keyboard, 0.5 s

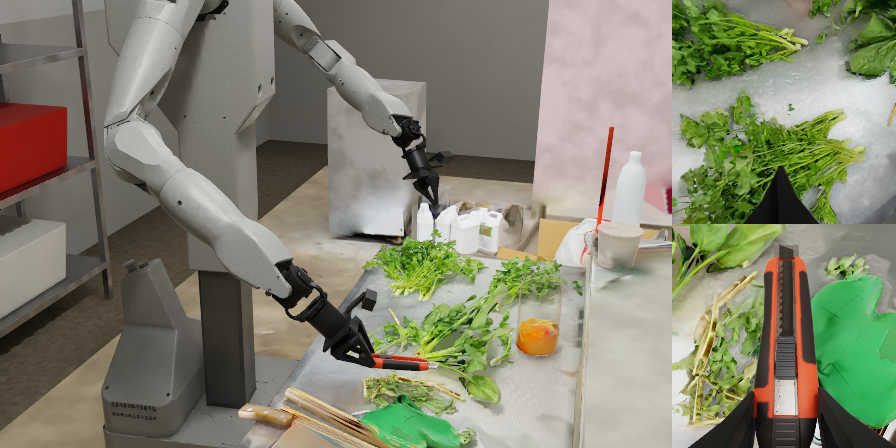R 65 776 1360, 72 69 -7, -9 -1 -100, 37. L 268 673 2023, 35 77 -54, -73 -14 -67, 0. Base. Head -17 66. Camera 893, 0 34 94, 100 0 0

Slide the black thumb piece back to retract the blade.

R> d13 f33 s74 k1 e10 l1 x10 L> d53 r9 w75 i1 q8 l6
